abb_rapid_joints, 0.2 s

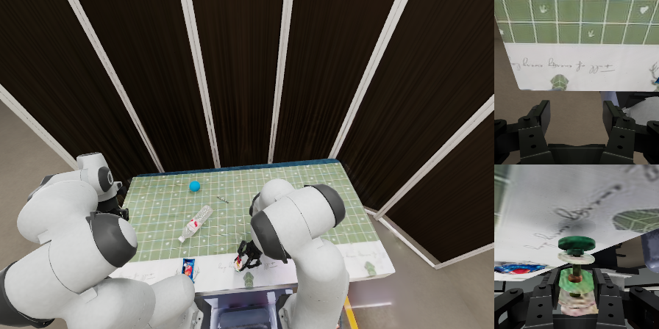R joints 53 16 -32 -158 76 110 -38, 182 1 60, -49 71 -50, -83 -56 1, 30. L joints 22 -7 12 -132 15 100 -21, 284 511 248, -47 -3 -88, 7 -100 0, 50. Camera -80 -44 1064, 65 0 -76, -2 -100 -2
T_ROB_R: MoveAbsJ [53.2,15.5,-32.0,-158.2,75.5,110.0,-37.8], vmax, fine, tool0;
T_ROB_R: g_MoveTo 29.9;
T_ROB_L: MoveAbsJ [22.4,-7.0,11.6,-132.0,15.1,99.8,-21.4], vmax, fine, tool0;
T_ROB_L: g_MoveTo 49.8;

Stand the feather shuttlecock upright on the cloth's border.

T_ROB_R: MoveAbsJ [53.0,17.1,-31.2,-157.8,76.9,110.1,-39.1], vmax, fine, tool0;
T_ROB_R: g_MoveTo 0.0;
